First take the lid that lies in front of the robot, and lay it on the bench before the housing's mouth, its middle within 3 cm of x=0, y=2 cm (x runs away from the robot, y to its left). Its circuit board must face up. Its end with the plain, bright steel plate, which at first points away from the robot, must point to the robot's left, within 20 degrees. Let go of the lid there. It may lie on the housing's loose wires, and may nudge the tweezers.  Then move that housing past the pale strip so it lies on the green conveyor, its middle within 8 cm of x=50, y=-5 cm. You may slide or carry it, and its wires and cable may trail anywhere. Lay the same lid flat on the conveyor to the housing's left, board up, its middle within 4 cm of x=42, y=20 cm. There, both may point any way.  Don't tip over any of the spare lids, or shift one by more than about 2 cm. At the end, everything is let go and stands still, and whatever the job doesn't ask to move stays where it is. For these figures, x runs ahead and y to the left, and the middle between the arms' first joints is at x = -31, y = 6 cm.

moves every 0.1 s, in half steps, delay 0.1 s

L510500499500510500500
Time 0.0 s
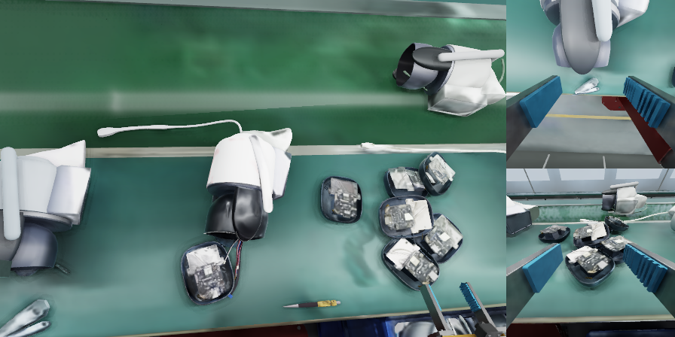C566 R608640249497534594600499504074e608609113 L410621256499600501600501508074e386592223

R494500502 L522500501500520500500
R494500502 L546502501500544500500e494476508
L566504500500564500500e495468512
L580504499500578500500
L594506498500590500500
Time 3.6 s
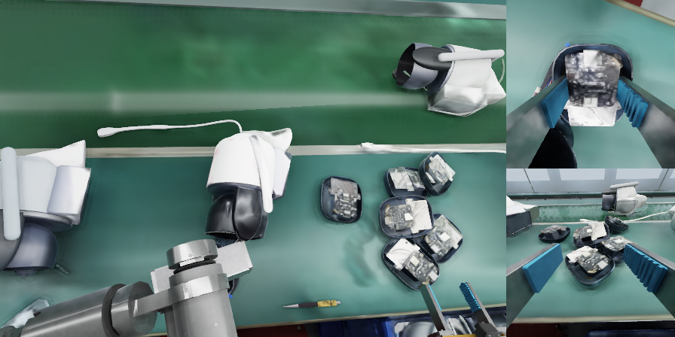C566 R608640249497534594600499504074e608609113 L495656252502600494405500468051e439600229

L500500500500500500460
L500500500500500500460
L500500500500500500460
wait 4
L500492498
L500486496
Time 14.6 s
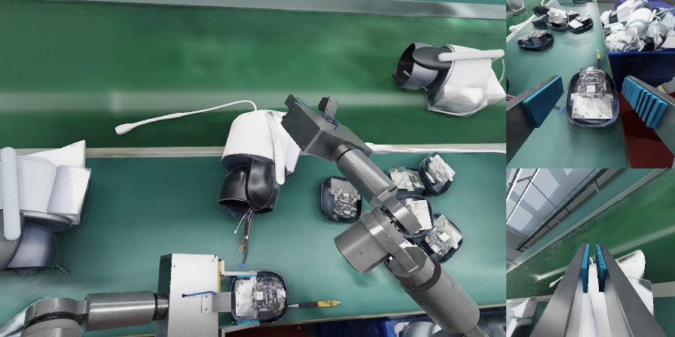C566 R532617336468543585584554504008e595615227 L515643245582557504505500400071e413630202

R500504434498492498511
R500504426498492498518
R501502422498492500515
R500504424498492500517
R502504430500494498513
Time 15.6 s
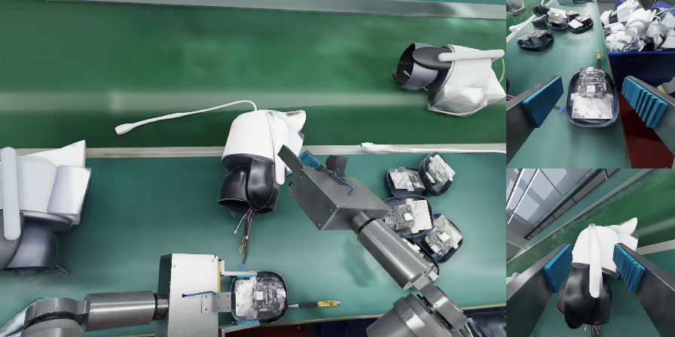C566 R531617307460544580584553513050e601626216 L515643245582557504505500400071e413630202

hold
R496510502
R492520506
R486530507498498500500
R481538509
R482536505
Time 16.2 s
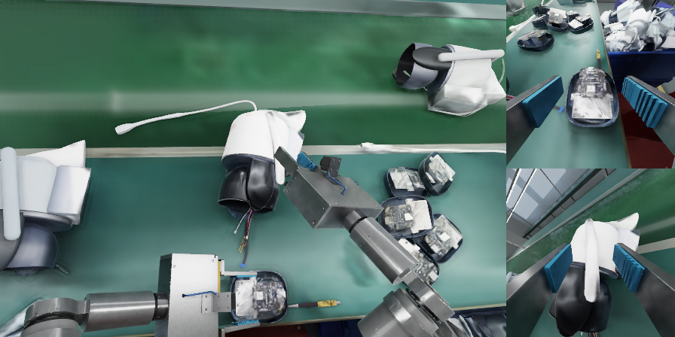C566 R530622309460545580584552513050e601626214 L515643245582557504505500400071e413630202

R484528499
R488518497
R492510500
R496504500500500500460
R500502500500500500460
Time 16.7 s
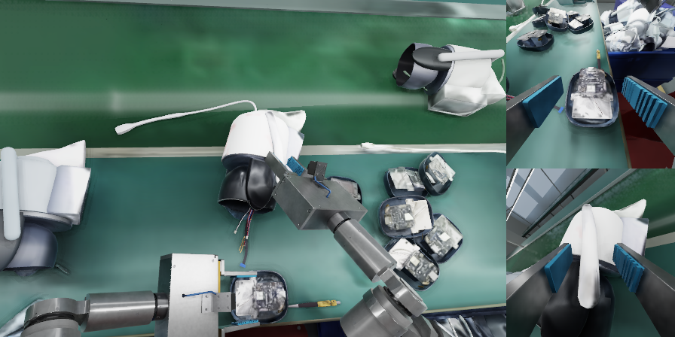C566 R527628309459545579584553513038e600628212 L515643245582557504505500400071e413630202

R502502500498500500473
R500500500498500500479
R500500500500500500479
R502500500500500500479
hold
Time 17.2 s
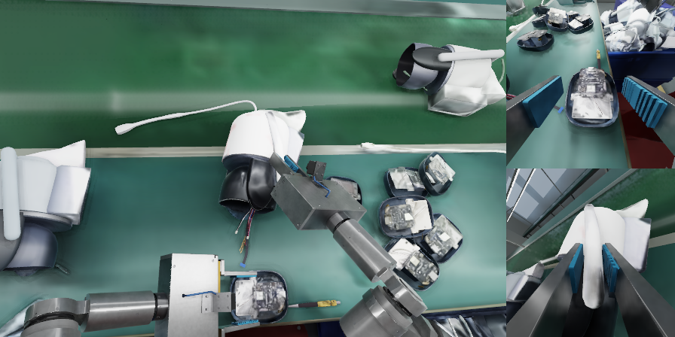C566 R526627309459545579584553513022e599628212 L515643245582557504505500400071e413630202

hold
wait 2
R500492502
R500486502
R502470508
R503456514
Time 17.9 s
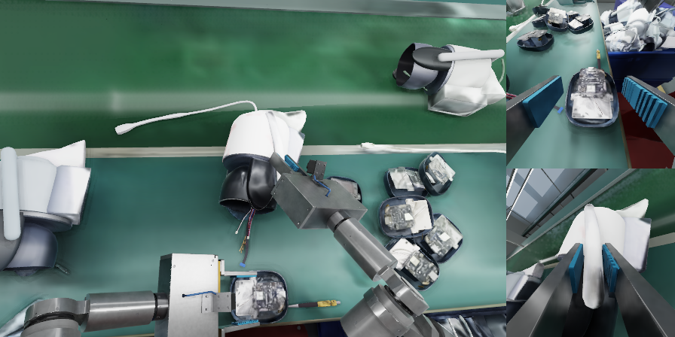C566 R526627309459547579584553512022e599626214 L515643245582557504505500400071e413630202

R508460535502504500490
R513462555504506502490
R519476579502508500490
R522486597504512500490
R526492604504514502490
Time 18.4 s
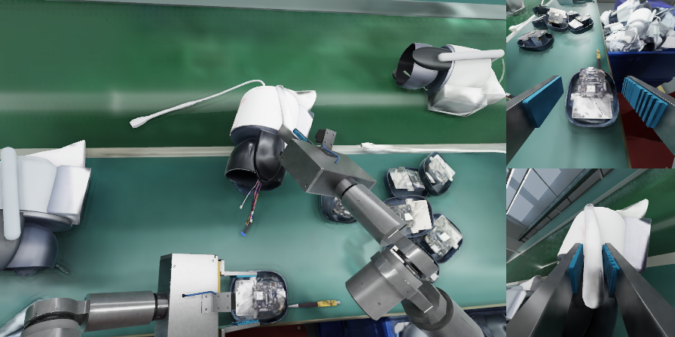C566 R531621323465547581585552507022e597619223 L515643245582557504505500400071e413630202

R526492604504514502490
R524492604504512500490
R524492604504512500490
R519502587504510502490
R514514571504508500490
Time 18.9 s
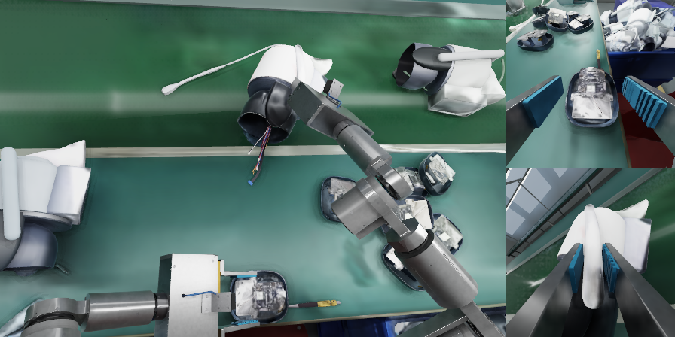C566 R538621351475545586585553497022e591607233 L515643245582557504505500400071e413630202

R509528545
R505534524
R499528510
R500522504
R498512502
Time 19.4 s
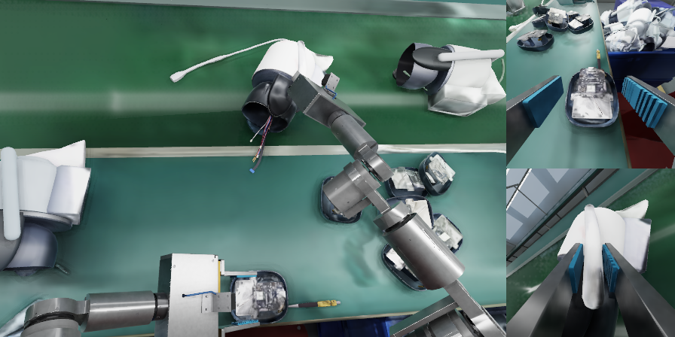C566 R541628360478544587585553495022e586602236 L515643245582557504505500400071e413630202

R498506500
hold
Re508496504
Re508494504
hold
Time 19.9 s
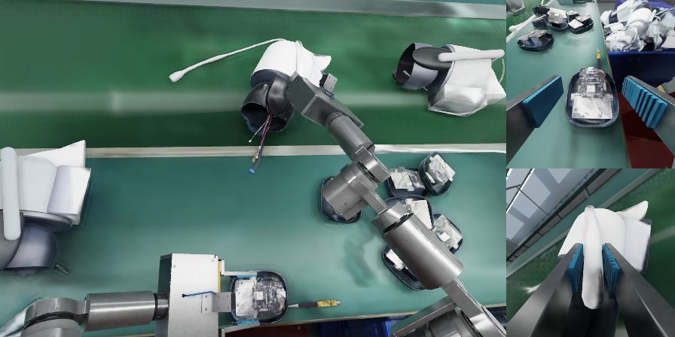C566 R540629361478543588585553496022e586602236 L515643245582557504505500400071e413630202

hold
hold
R500500500500500500529 L508508500
R500500500500500500529 L518516501
R502496498500500500515 L530528500
R504494496 L538536500
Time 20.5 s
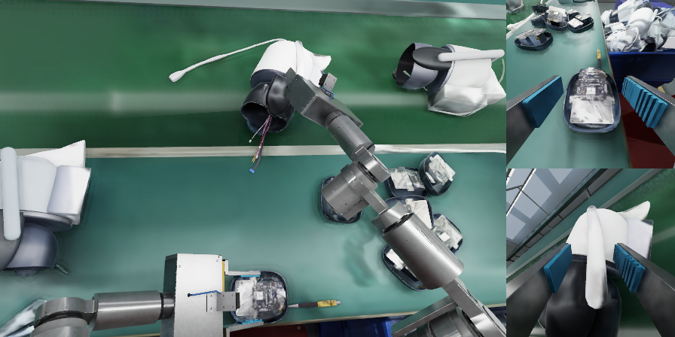C566 R539628360477542588584553497050e587602236 L518645245582557504505499400071e415630201

R508490494 L530534500
R509488490 L520532501
R518478475 L510524501
R524464463 L506512500
R527458448 L504506500500498500460
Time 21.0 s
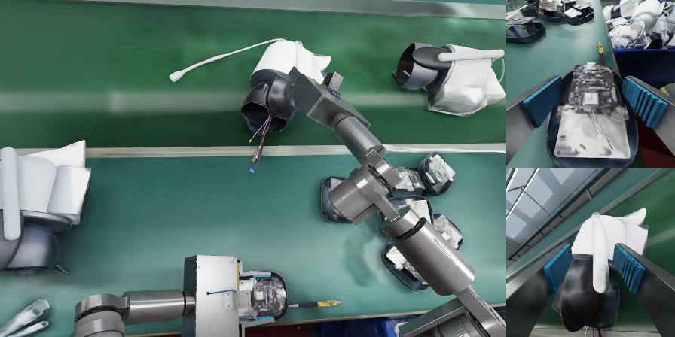C566 R541622356476542588585553498050e592605235 L524653246582558504505499400071e419632199

R530456434 L500502500500500500460
R530462430 L500500500500500500460
R528464430 L500500500500500500460e508504492
R517472449 L500500500500500500460
R512488471
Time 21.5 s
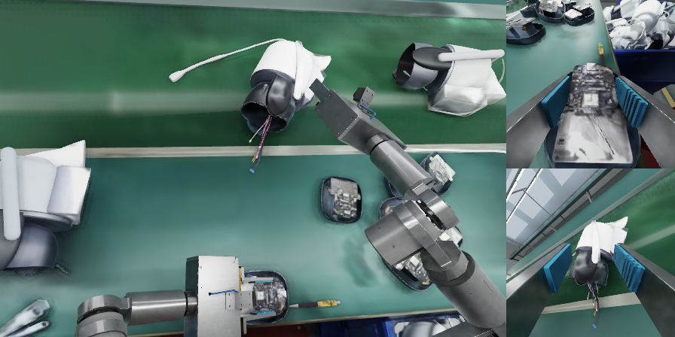C566 R548611339476541588584554498050e603612230 L525653246582557504505499400051e420632198

R505494486
R502500496
hold
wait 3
L498492504
L496484508
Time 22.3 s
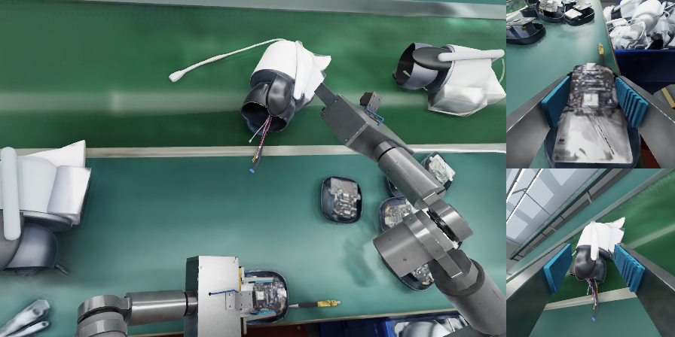C566 R549610336476542588584553497050e605614229 L525653246582557504505499400051e421632198

L486472525500496500490
L480462541500492500490
L464470570500480500490
L453482591500468500490
L444492605502460500490
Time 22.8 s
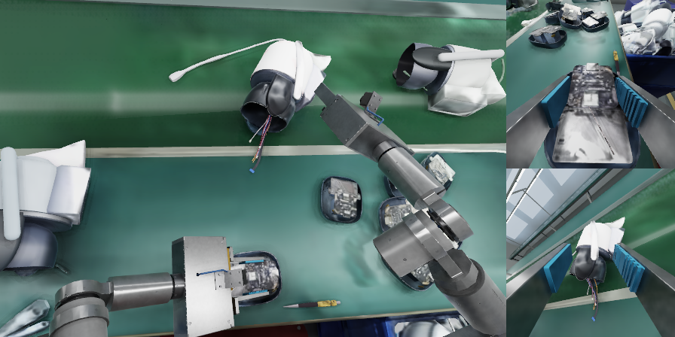C566 R549610336476542588584553497050e605614229 L518646257581557513517499401051e420630202

L441498613502456500490
L439500615500456500490
L437498614500456500490
L439498615500456500490
L439498615500454500490
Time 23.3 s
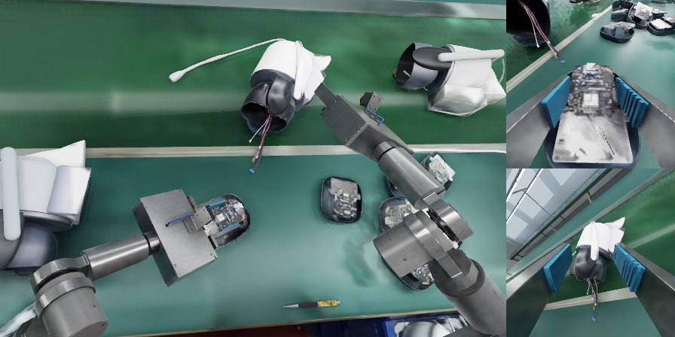C566 R549610336476542588584553497050e605614229 L501646288568558544555499417051e422629203

L439498615500454500490
L439498615502456500490e516478533
L437498614502456502490e512470541
L437498614502456502490
L439498613500458500490
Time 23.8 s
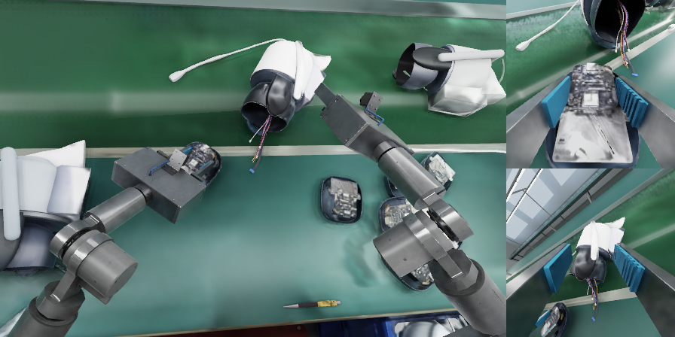C566 R549610336476542588584553497050e605614229 L484647320542558569586500449051e428624211

L439496613500458500490e527442558
L448504599502464500490e511438559
L453512587502474502490
L466520564502486502490
L477528543
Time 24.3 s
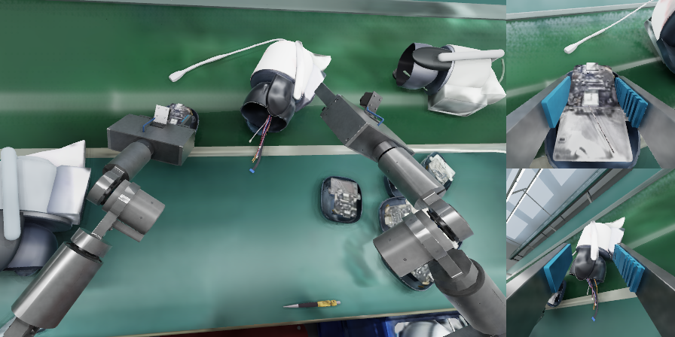C566 R549610336476542588584553497050e605614229 L469650347517558579598500479051e435609224

L491524523e492464526
L493524510e491478515
L498516506
L500508502
hold
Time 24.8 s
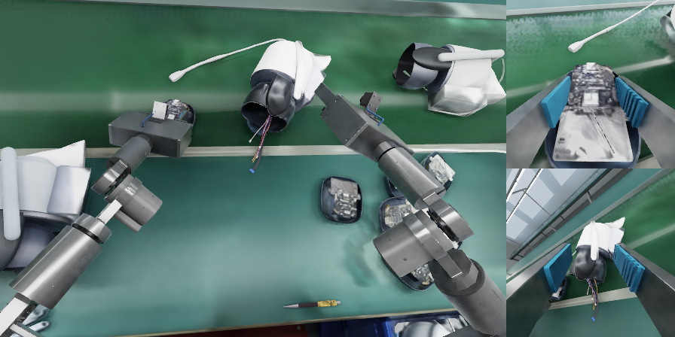C566 R549610336476542588584553497050e605614229 L466655352516558580598499480051e435602229

hold
hold
hold
L500502500500500500521
L500502500500500500521
L500500500500500500512
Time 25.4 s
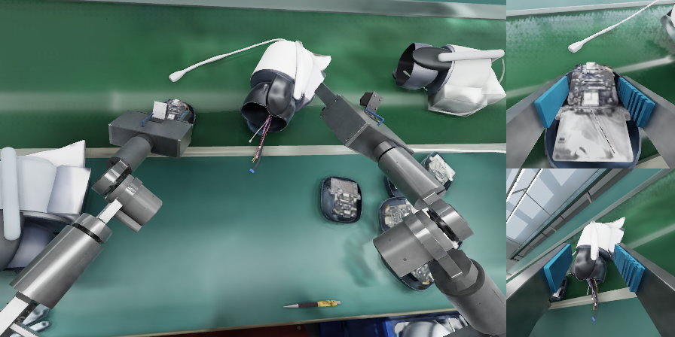C566 R549610336476542588584553497050e605614229 L466655352516558580598500480065e435602229

hold
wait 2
L498492496
L498484492
L495464476
L490448461
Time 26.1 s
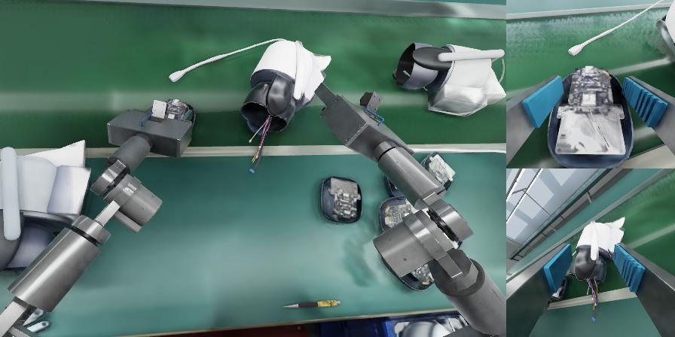C566 R549610336476542588584553497050e605614229 L467651350517557581598500480071e433605227

L489444451e447536479
L489440447e445528483
L491462457
L492478473
L497490488
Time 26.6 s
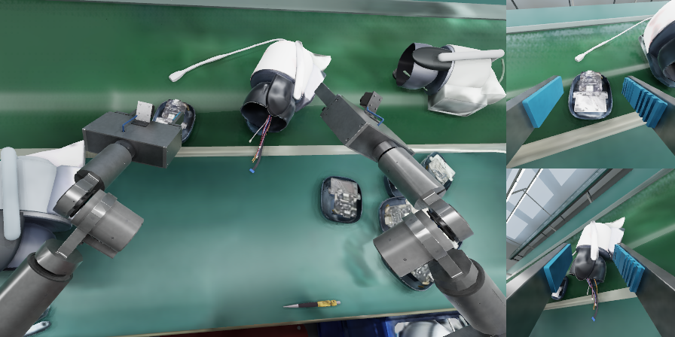C566 R549610336476542588584553497050e605614229 L464638339517557581598499480071e424613222

hold
hold
hold
hold
hold
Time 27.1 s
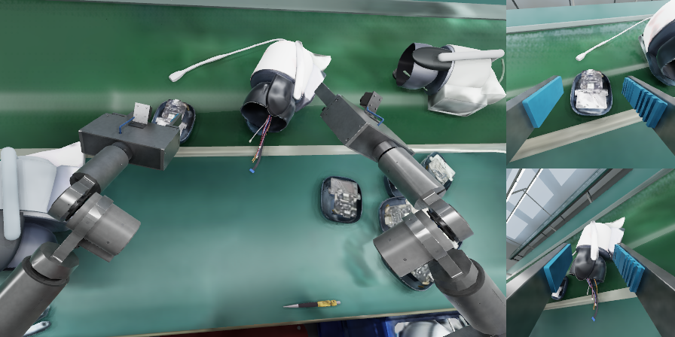C566 R549610336476542588584553497050e605614229 L464637338517557580598499480071e423614221

hold
hold
hold
hold
hold
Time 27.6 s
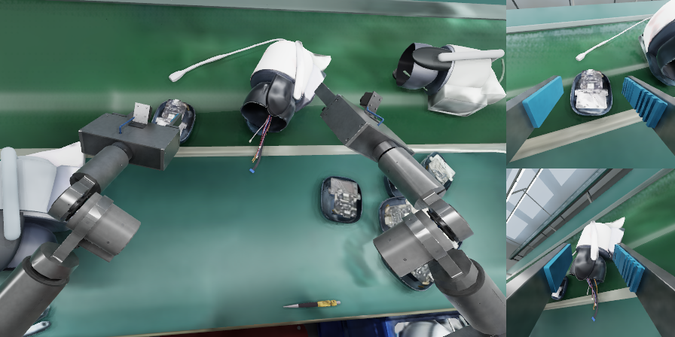C566 R549610336476542588584553497050e605614229 L464637338517557580598499480071e423614221

hold
hold
hold
hold
hold
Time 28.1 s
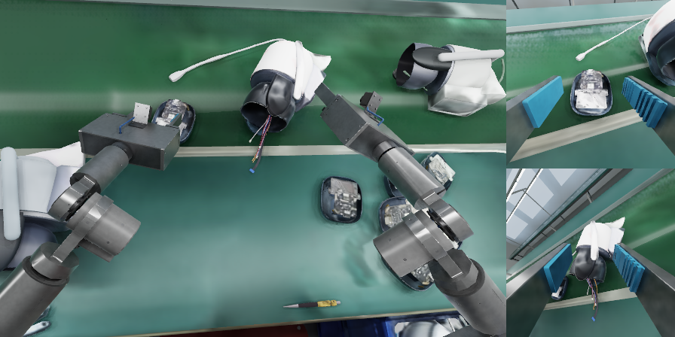C566 R549610336476542588584553497050e605614229 L464637338517557580598499480071e423614221

done
